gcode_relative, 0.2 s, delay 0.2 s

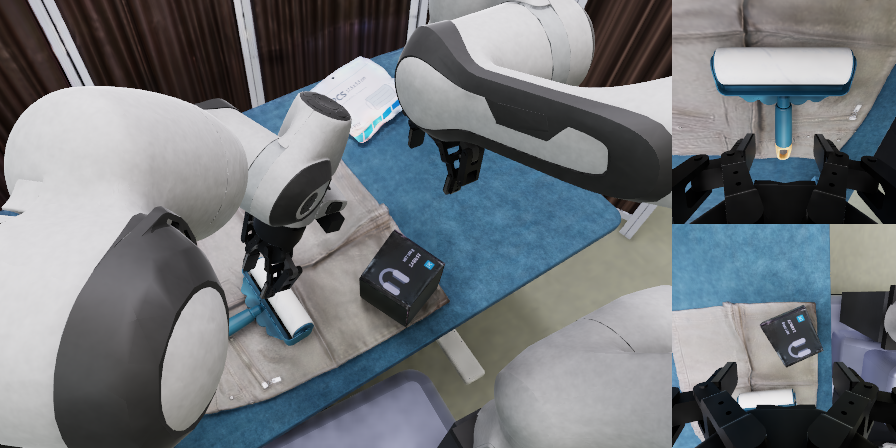R 333 -246 323, 1 1 -100, -100 -1 -1, 85. L 382 17 133, -5 40 -91, -99 -11 1, 52. Camera -53 94 903, 51 -25 -83, -44 -90 0

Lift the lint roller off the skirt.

T2 G91 G1 X-0.2 Y2.3 Z-4.6
